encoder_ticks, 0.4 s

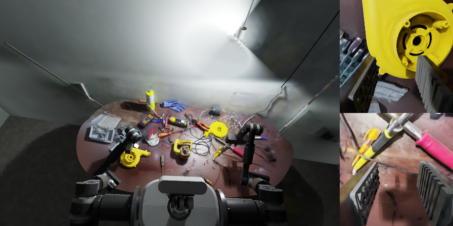R joints -69 75 100 -108 13 130 -6, 489 -427 155, 3 0 -100, -1 -100 0, 34. L joints -109 -84 130 -111 -16 126 55, 448 333 113, -4 11 -99, -98 18 6, 34. Camera -97 49 1439, 55 0 -83, 3 -100 2
1268,2906,3190,817,2197,3523,1983,34,813,1091,3527,788,1867,3486,2669,34

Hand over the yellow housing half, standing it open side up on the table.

1268,2906,3190,817,2197,3523,1983,32,833,1095,3530,783,1883,3461,2683,33
